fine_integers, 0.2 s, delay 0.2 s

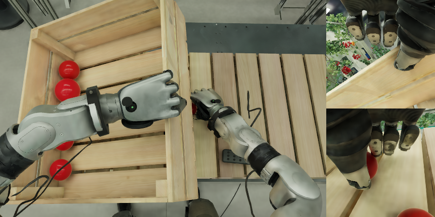R 332 -157 293, -6 26 -96, -98 -20 1, 33, tips -7 -80 135, -10 -130 139, 3 -89 86, 15 -87 85, 32 -94 83. L 287 -74 553, 36 -45 -82, -13 -89 44, 7, tips 2 90 129, 0 111 132, 9 87 86, 22 90 85, 38 96 78. Camera 138 -24 986, 29 -7 -95, -15 -99 3
33236,-15724,29255,-22889,18785,3189,3313,-657,-8043,13513,-973,-12982,13907,289,-8862,8618,1537,-8750,8520,3239,-9385,8306,28671,-7353,55258,26171,-560,5288,729,222,8955,12948,45,11129,13210,863,8741,8608,2223,9018,8470,3753,9595,7805

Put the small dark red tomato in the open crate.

32536,-17531,31983,-22947,18809,3202,2934,-658,-8042,13513,-973,-12982,13907,288,-8864,8611,1537,-8750,8518,3239,-9385,8306,28683,-7345,55273,26181,-551,5297,0,211,8932,12962,42,11172,13230,864,8741,8612,2224,9018,8473,3753,9595,7807
